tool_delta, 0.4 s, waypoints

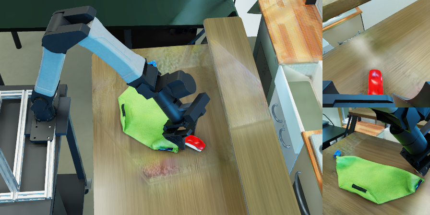R 73 1132 769, 57 74 -35, -52 -1 -86, 55. Camera 1148, 0 79 62, 100 0 0

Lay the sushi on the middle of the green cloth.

R513496505501503501501
